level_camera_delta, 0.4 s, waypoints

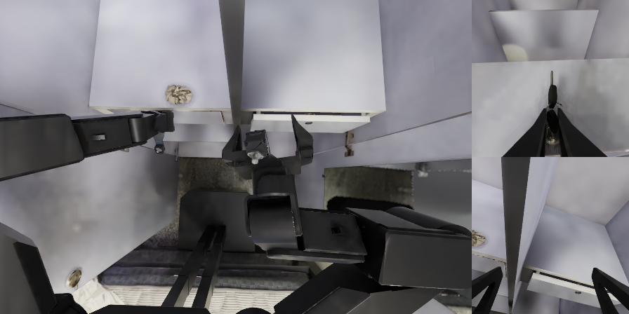R 50 328 90, -1 35 94, 95 -28 11, 99. L -269 642 205, -4 93 37, -100 -5 2, 12. Camera 590, -2 99 10, 100 2 0

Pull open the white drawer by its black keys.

L499499461500500502488
